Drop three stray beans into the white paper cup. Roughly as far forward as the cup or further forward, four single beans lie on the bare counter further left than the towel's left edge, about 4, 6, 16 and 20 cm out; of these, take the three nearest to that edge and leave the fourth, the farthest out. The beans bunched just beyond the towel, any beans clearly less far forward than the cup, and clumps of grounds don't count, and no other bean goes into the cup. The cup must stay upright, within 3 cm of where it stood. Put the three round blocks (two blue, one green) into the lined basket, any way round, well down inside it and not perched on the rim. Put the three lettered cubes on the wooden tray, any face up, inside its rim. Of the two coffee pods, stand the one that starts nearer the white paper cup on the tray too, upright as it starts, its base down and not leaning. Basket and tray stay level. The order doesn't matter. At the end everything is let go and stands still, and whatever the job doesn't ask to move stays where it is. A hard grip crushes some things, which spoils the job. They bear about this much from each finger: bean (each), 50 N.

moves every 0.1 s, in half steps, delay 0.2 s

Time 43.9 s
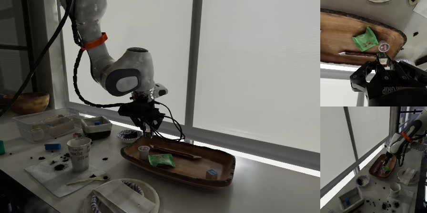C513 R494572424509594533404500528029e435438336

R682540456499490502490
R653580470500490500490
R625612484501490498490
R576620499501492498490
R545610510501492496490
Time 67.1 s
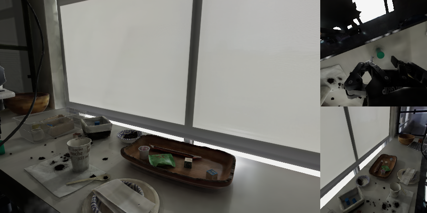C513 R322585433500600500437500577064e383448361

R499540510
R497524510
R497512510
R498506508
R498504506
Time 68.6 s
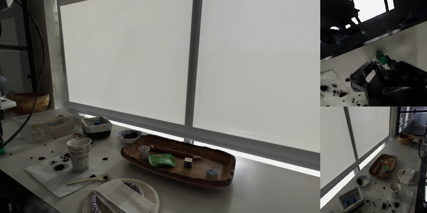C513 R322595434500600501438499578029e380453365

R502476494
R501454490496498499490
R502404488
R505358485
R519316494496498501490
R534292505
R579310530496498501490
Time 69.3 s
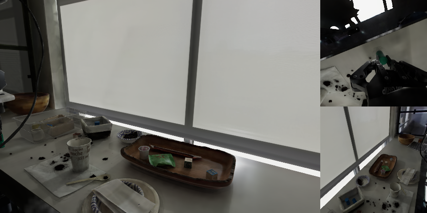C513 R321585436500600502438498579029e381449361

R612338551
R637396570494496500490
R648440582493496502490
R648470588493494502490
R642482593492494504490
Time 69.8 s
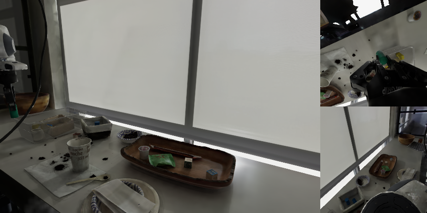C513 R336554448502600505440497580029e390438351

R634484598492494504490
R630482603494494506490
R629482607494492506490
R628482611494492506490
R627490613494492506490
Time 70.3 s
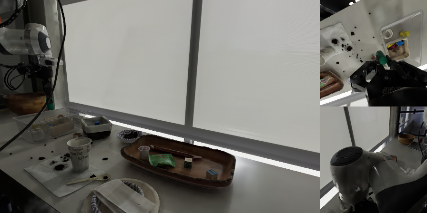C513 R369549471503600508440496580029e398442358

R627498615493492508490
R616536616498492508490
R607572617500492506490
R573628585498492506490
R547668557496490505490
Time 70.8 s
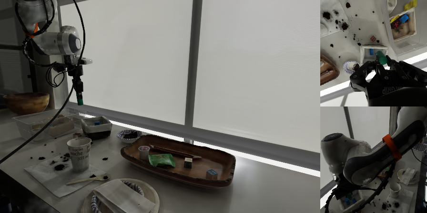C513 R396550492504599510439495579029e404453369

R514682534498490506490
R495678522501492504490
R492638518503494505490
R494600517
R499560516
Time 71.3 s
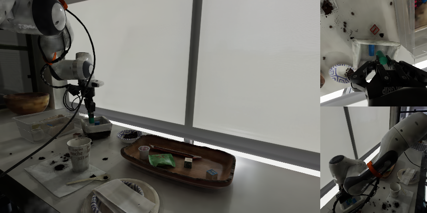C513 R401583497502600508438495579029e406469381

R501536515
R499516508
R497504501499496502490
R498498499497496501514
R498496499497496501512
